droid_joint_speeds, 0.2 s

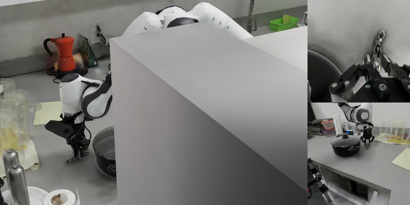R joints 5 51 -4 -91 4 141 135, 685 18 18, -1 1 -100, 69 -72 -1, 29. Camera 570 1456 1025, -11 -87 -48, -99 13 0

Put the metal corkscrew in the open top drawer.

[-0.03, 0.01, 0.03, 0.03, -0.05, -0.03, 0.03, 1.00]
